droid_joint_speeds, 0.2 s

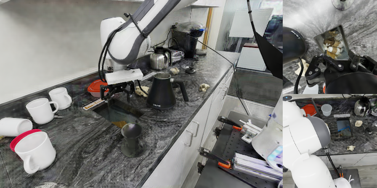R joints 24 23 -1 -112 5 136 43, 570 256 52, 0 6 -100, 40 92 5, 88. Camera 143 576 401, 58 -65 -50, -76 -65 -4

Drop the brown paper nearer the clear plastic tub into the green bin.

[-0.28, 0.33, 0.06, 0.61, 0.43, -0.70, 0.00, 0.00]
